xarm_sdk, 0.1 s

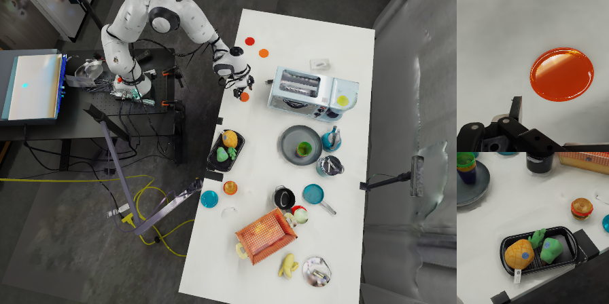R 636 -66 41, 18 -18 -97, 74 68 1, 88. Camera 503 -807 1438, 1 26 -96, 100 -4 0
arm.set_servo_cartesian([635.9, -65.7, 40.7, 179.5, 14.6, 132.5])
arm.set_gripper_position(848)

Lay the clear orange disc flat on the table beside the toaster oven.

arm.set_servo_cartesian([630.4, -63.4, 94.1, 180.0, 14.0, 132.6])
arm.set_gripper_position(845)
